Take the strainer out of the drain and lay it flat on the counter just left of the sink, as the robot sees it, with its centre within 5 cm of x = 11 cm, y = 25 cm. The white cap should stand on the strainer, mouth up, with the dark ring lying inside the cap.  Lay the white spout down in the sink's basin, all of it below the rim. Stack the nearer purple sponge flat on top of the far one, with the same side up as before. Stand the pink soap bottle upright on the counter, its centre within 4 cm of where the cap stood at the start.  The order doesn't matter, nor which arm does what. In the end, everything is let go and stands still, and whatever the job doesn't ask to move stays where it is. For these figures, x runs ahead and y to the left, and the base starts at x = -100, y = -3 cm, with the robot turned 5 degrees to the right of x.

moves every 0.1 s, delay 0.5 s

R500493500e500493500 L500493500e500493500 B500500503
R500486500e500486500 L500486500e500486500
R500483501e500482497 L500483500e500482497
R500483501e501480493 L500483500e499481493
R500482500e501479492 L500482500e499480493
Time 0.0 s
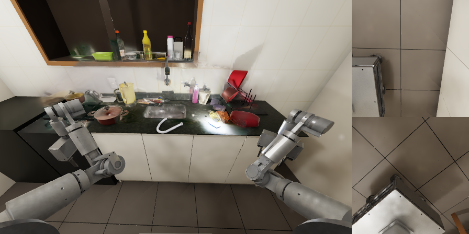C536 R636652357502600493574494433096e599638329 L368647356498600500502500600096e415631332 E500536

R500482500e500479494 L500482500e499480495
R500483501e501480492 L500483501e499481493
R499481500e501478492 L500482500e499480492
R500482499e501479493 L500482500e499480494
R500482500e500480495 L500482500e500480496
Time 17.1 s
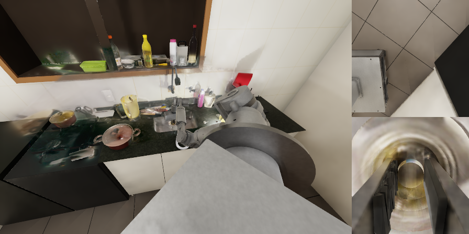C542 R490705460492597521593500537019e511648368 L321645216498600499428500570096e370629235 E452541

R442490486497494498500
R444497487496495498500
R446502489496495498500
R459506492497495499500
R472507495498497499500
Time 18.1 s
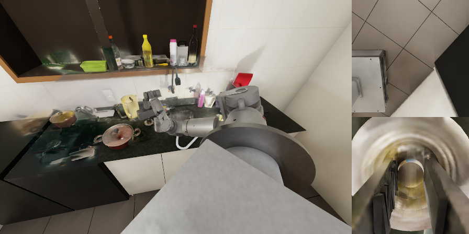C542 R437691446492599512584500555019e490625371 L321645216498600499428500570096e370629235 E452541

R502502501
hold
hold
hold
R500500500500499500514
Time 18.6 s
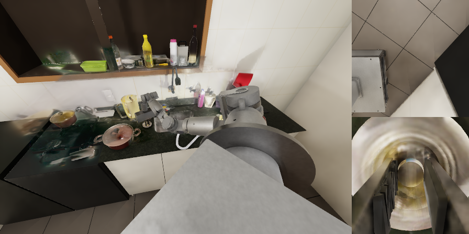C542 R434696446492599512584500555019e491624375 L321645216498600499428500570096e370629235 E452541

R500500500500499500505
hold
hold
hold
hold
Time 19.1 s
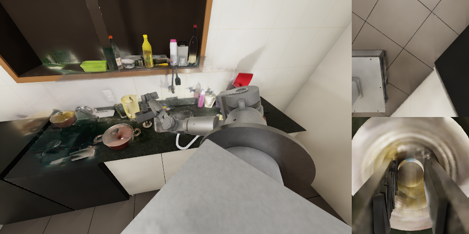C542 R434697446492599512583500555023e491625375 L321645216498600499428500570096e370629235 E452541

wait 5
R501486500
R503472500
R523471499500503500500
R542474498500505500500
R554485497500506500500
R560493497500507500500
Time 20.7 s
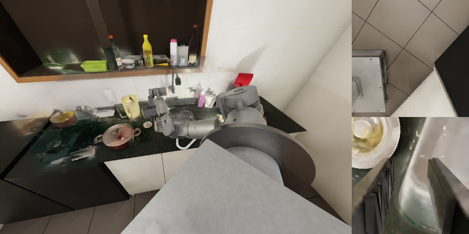C542 R454684445493599512587500549024e493631368 L321645216498600499428500570096e370629235 E452541

R563497501500506499500
R564498503500507499500
R564498505500507500500
R563499505500507500500
R564499507500507500500
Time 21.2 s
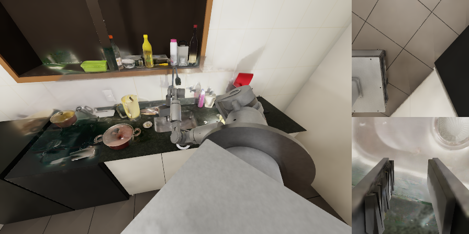C542 R487681443494599513593501538024e505644365 L321645216498600499428500570096e370629235 E452541

R564500508500507500500
R564501509501507499500
R563501510500507499500
R563501510500507500500e541507520
R563501511500507500500e543506519
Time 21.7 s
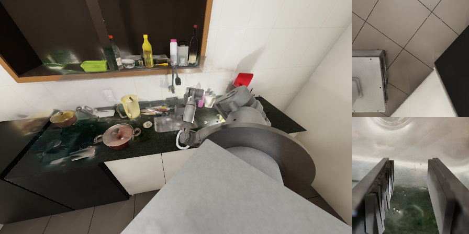C542 R521680445496599513597501526024e519652371 L321645216498600499428500570096e370629235 E452541

R564502511500507499500
R563501510500507500500
R563501510500507500500
R560501510500507500500
R557501509500506500500
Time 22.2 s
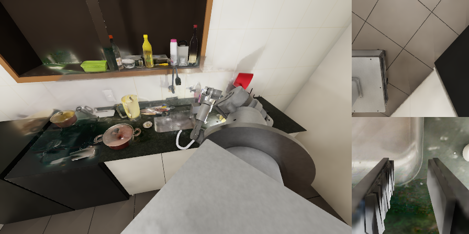C542 R555681450498599513599501514024e537656381 L321645216498600499428500570096e370629235 E452541

R543500507500505500500
R531500505500504500500
R516500502e514500501
R504500500e508501498
hold
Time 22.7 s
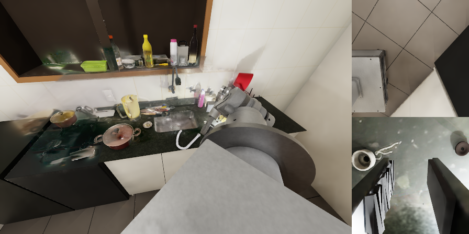C542 R587682455499599514600500502024e555655390 L321645216498600499428500570096e370629235 E452541

hold
hold
R501513502496500500506
R503527503491500500506
R503529503491500500500
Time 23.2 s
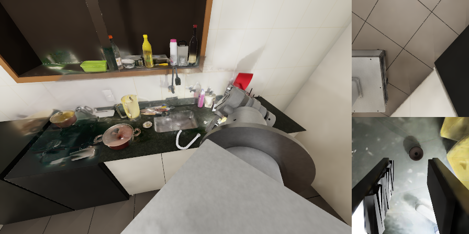C542 R598682457500599514600500497024e563654393 L321645216498600499428500570096e370629235 E452541

R503527503492500500500
R502522501495500500500
R501516500
R500511499
R500507500
R500503500
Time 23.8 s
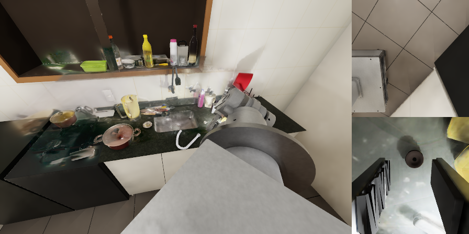C542 R599692458500600503600500497029e564654394 L321645216498600499428500570096e370629235 E452541

hold
hold
hold
R500500500500500500495
R500499500500500500495
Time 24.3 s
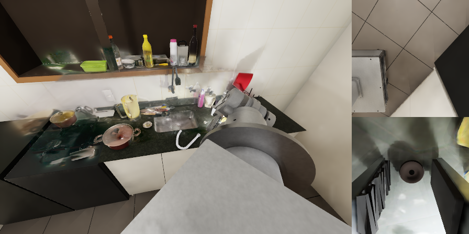C542 R600699458500600500600500497029e564654393 L321645216498600499428500570096e370629235 E452541

R500499500500500500492
R500500500500500500492
R500500500500500500492
R500500500500500500492
R500500500500500500493
R500499500500500500495
R500499500500500500495
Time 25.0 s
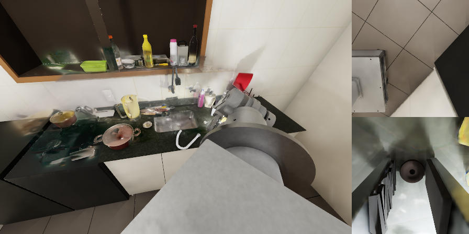C542 R600699458500600500600500497020e564654393 L321645216498600499428500570096e370629235 E452541

R500500500500500500506
hold
hold
hold
R499488500
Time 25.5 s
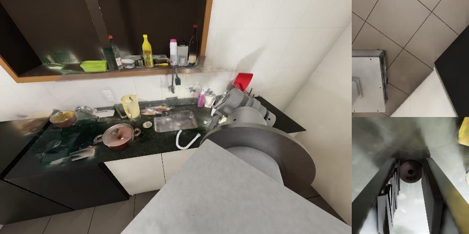C542 R600699458500600500600500497016e564654393 L321645216498600499428500570096e370629235 E452541

R498475500
R486476498
R474481495
R465491493
R460498492
R457501491
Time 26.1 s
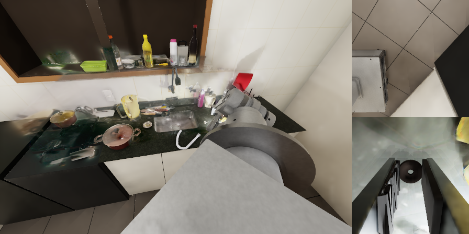C542 R599696458500600500600500497016e564654394 L321645216498600499428500570096e370629235 E452541

R457501491
R463500492
R469500494
R484500497
R496500499
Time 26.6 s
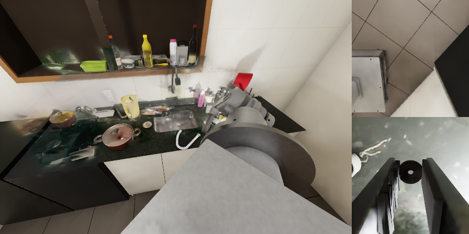C542 R583690455500600500600500497016e556654392 L321645216498600499428500570096e370629235 E452541

hold
hold
R502504503
R503509507
R502509506
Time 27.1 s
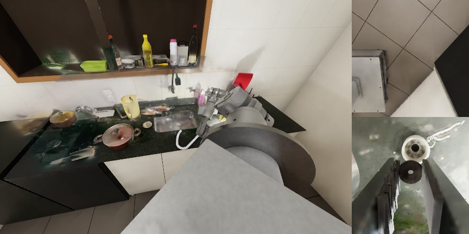C542 R568690452500600500600500497016e546655387 L321645216498600499428500570096e370629235 E452541

R502508503
R501506501
R500505500
R500503500
hold
hold
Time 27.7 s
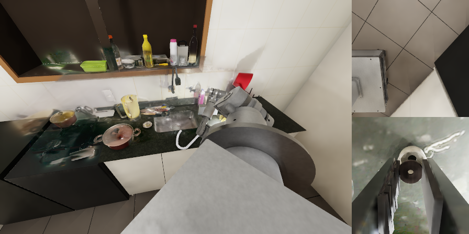C542 R569693454500600500600500497016e546655388 L321645216498600499428500570096e370629235 E452541

hold
R500500500500500500520
R500500500500500500520
R500500500500500500507
hold
hold
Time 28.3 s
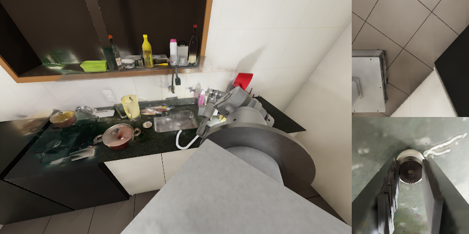C542 R570695454500600500600500497016e546655387 L321645216498600499428500570096e370629235 E452541

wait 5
R500502501504500500500
R500505501509500500500
R500507499509500500500
R499507498509500500500
R499504499505500500500
R500502498
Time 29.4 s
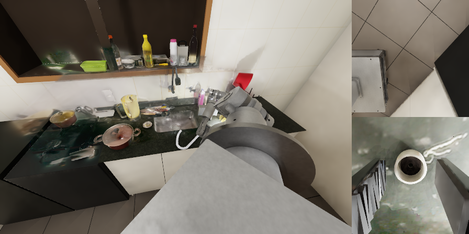C542 R570695454500600501600500497035e546656386 L321645216498600499428500570096e370629235 E452541

hold
hold
hold
R500499500500499500495
R500500500500500500495
